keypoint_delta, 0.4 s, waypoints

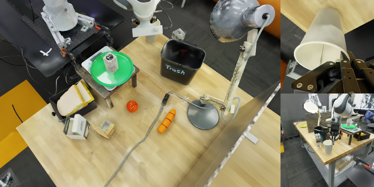R 20 684 764, 4 87 50, -100 8 -6, 5. Camera 805, 0 89 46, 100 0 0

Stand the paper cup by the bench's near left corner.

R508511501536498500467504496
